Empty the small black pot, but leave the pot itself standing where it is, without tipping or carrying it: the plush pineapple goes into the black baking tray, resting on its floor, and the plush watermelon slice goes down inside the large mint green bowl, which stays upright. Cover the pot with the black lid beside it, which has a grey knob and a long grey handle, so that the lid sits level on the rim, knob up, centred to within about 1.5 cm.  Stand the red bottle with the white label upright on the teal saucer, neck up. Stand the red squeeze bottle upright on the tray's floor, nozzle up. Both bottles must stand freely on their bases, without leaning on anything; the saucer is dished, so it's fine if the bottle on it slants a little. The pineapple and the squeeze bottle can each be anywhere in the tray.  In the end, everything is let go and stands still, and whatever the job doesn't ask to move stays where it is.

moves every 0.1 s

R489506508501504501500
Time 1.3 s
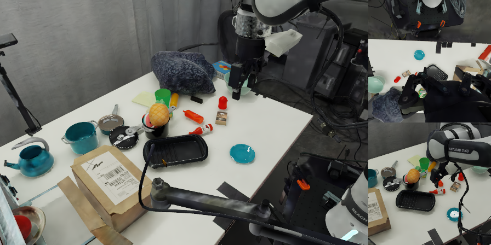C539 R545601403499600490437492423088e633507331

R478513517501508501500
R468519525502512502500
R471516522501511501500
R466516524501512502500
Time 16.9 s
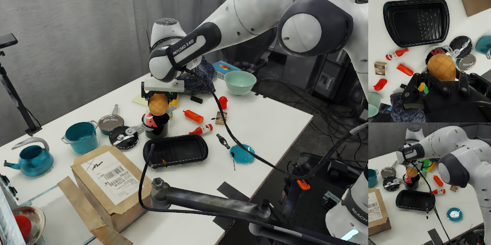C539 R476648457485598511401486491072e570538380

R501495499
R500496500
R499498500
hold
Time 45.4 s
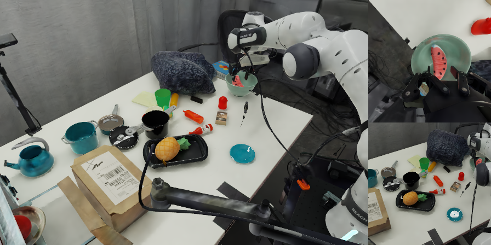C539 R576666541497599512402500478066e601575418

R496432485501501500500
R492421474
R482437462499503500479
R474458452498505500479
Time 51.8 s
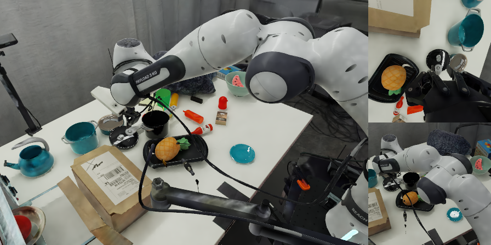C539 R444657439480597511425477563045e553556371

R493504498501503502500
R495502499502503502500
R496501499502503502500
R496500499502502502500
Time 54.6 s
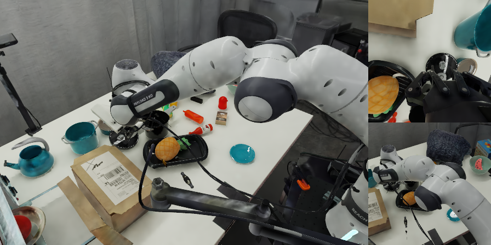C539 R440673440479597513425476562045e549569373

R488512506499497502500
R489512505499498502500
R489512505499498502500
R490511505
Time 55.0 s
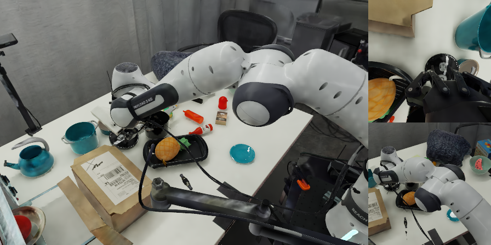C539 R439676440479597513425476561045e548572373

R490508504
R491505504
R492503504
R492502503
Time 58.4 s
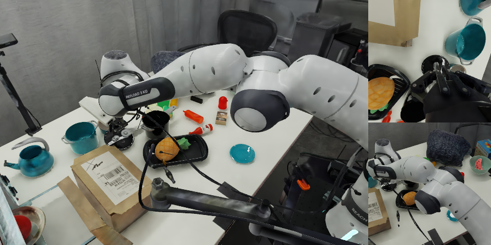C539 R431664438478597509422477559011e548576374

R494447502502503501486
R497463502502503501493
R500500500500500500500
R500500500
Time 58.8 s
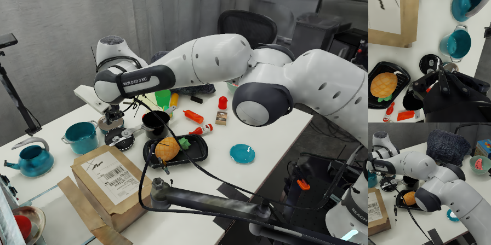C539 R431655438478597509422477559001e548573374

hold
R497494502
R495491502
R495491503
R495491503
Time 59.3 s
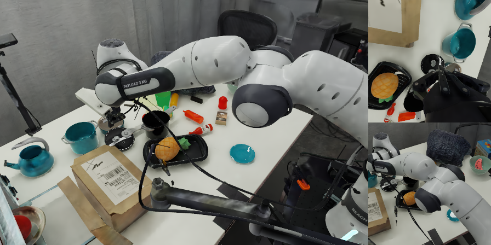C539 R431657437479597508422479559001e548573374

R499497502502504503540
R505505501504508503540
R509515501504511503540
R513522498505513502533
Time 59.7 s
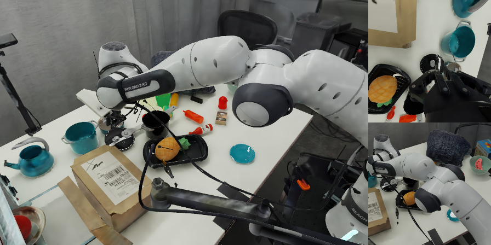C539 R431660438477597511426476562025e548573373

R509526499504510501524
R505525500504507501516
R501522503503505501507
R497520507503504502500
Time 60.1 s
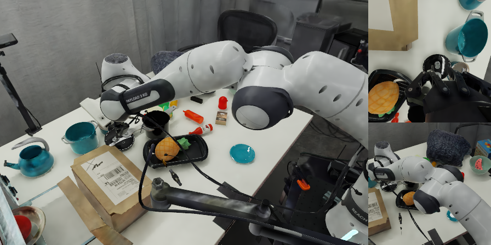C539 R433667437479597512429476566046e547573372

R495517508503503502500
R493514508503503503500
R491511508503503503500
R490509509503503503500
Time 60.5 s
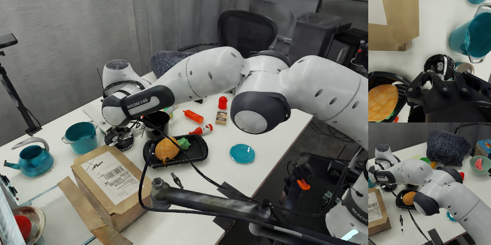C539 R434672437480597512429477566046e547576372

R489509509503502503500
R490509509503502503500
R491510509503502503500
R492507508503503503500
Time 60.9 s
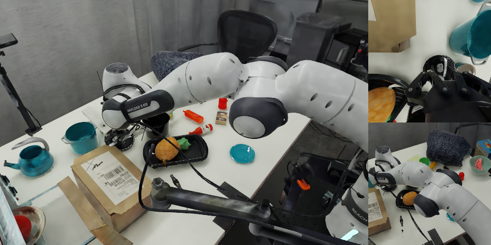C539 R433675438479597513429476566046e547580373

R492504508502503503500
R493501507502503503500
R493499507502502502500
R494499506502502502500
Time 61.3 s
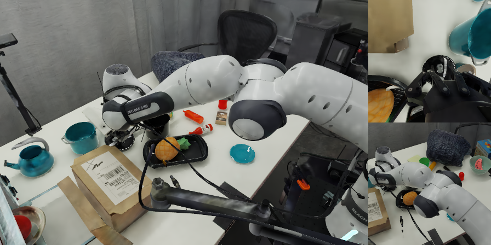C539 R432676438479597513429475566046e547582373

R494499505502502502500
R496500505502502501500
R498501504
R499501503
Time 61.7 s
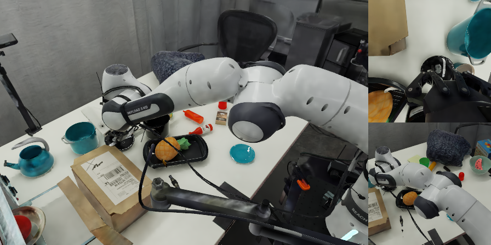C539 R431675439478596514430474567046e547583373

R499500502
hold
hold
hold
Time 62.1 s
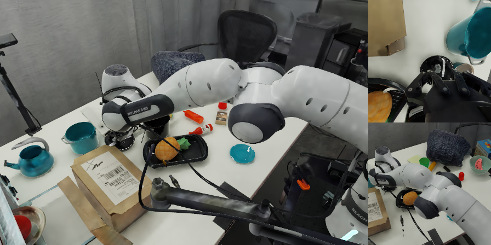C539 R431676440478596515431473567046e547584373

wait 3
R503502499
R505505498
R507507497499500499500
R509507496
R507505495
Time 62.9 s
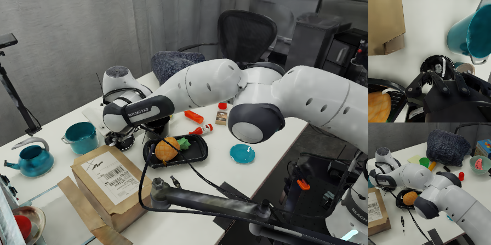C539 R431677440478596516431473567046e547584373

R506502495
R505501495
R505500495
R505500495
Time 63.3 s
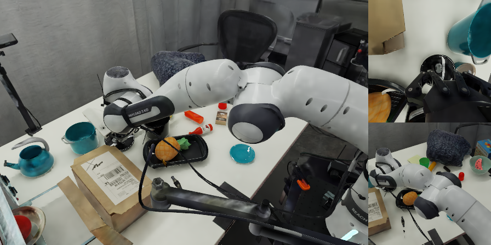C539 R431677440478596516431473567046e547584373

R505500495
R505500495
R505500494
R504499495
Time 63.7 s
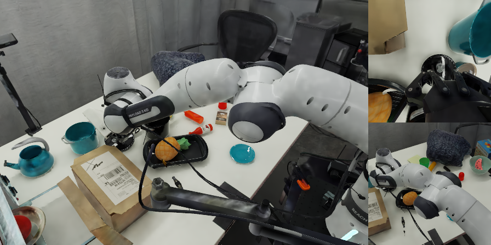C539 R432678440478596516431473567046e547583373

R503499496
R501498498
hold
hold
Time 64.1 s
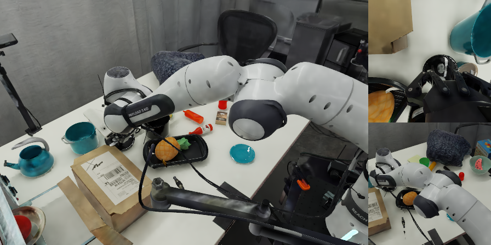C539 R433677439479597515431474567046e547581373

hold
hold
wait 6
R498502501
R497504502
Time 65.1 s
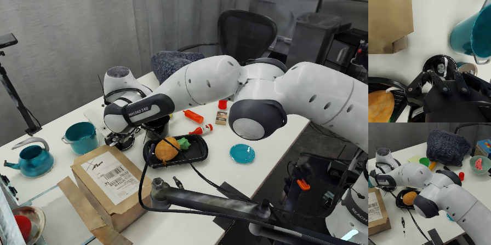C539 R433677439479597515430474567046e547581373

R497504502499500500460
R497504502499500500460
R497503502499500500460
R497503501499500500467
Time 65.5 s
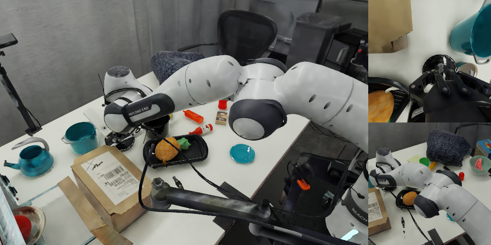C539 R433677439478597515431474567022e547581373

R497503501499500500477
R498504500499500499480
R498504500500500499480
R499504500500500499480
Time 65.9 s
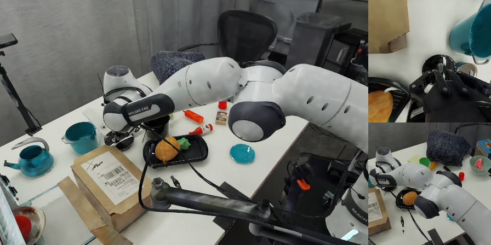C539 R432677439479597514430475567021e547583373

R500504499
R501503499
R501503499
R502503499
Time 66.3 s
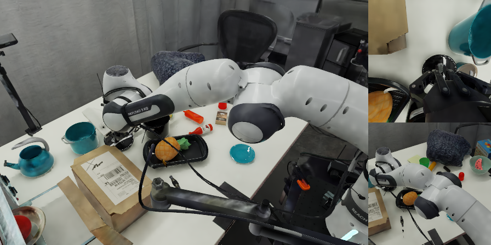C539 R432677439479597514430475567021e547584374

R502503499
R502503499
R502503499
R502503499
R502503499
R502503499
R502503499
R502503499
R502503499
R502503499
R502503499
R502503499
R502503499
R501499498500497500490
R500496496500494500490
R499492494500489500490
R498489493500486500490
R498485493500484500490
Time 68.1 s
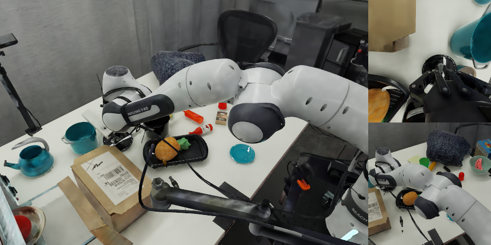C539 R431677438478597513424475560021e547584374

R498482493500483500490
R499482495500487500490
R501482498500492500490
R501482499500495500490
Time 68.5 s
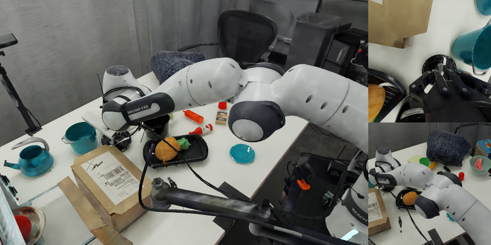C539 R430677436477597510418475551021e547584374

R502482500500497500490
R502482500
R502482501
R502483501
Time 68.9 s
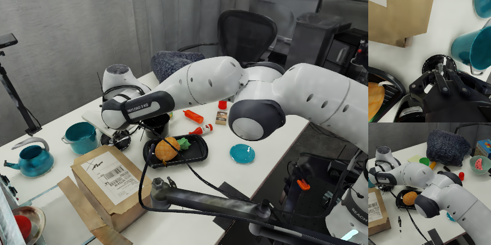C539 R430675437476597510417474550021e547583374

R503486500
R504492499
R505498499
R504502500
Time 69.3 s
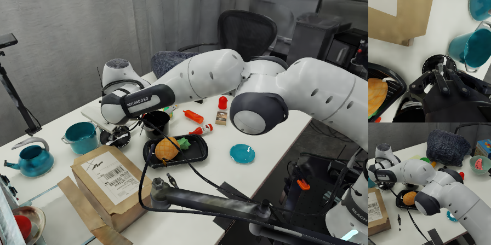C539 R431672436476597509417475550021e548579374

R502504501
R500503501
R498501501
R497500501
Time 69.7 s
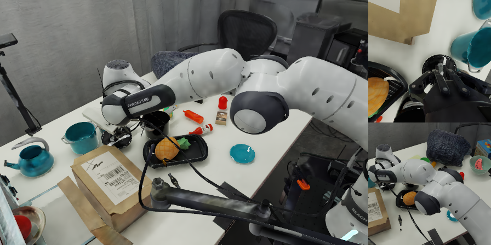C539 R432673436477597509416476549021e548579374

R497500501
R497499501
R497499501
R497499501
R497499501
R497484501500498501490
R498469500500495501490
R499456499500493501490
R503448498500491500490
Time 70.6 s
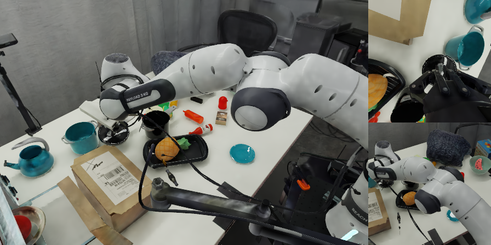C539 R429665437474596510416472546021e548575374

R512451497498491498490
R520456498497491496490
R534470504497491493490
R545483510496492491490
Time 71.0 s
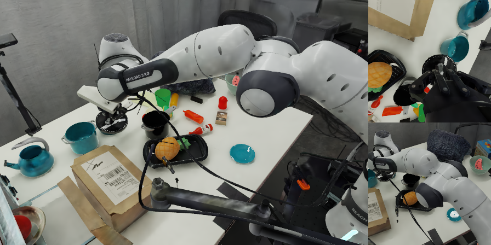C539 R432651439475596509412474540021e550566374

R545494509496493491490
R549499511496494491490
R550500511496493491490
R547499509496494491490
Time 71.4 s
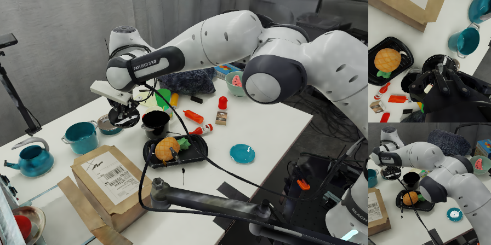C539 R443650444482598506409481536020e554560376

R549497510496494491490
R551496511496493491490
R547496509497494491490
R549496511497494491490
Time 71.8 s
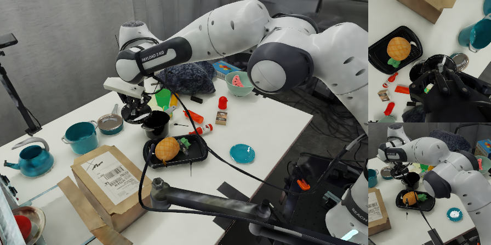C539 R455650449489599504406488531020e557555378

R551496512497494491490
R547497511497494491490
R544503510497494492490
R539508508497495493490
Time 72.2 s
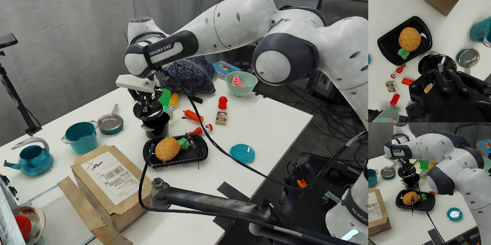C539 R466650454496600502404495527020e560552380

R530508504497496495490
R521513501497497496490
R514515498498498497490
R510516497498498498490
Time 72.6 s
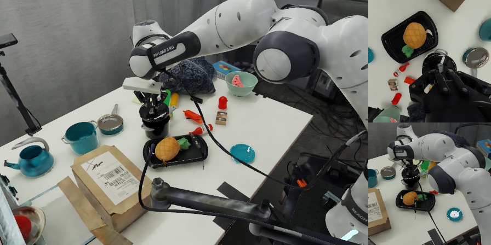C539 R471653454499600501403498526021e560552381

R507517498
R505516500
R502516501
R500516502
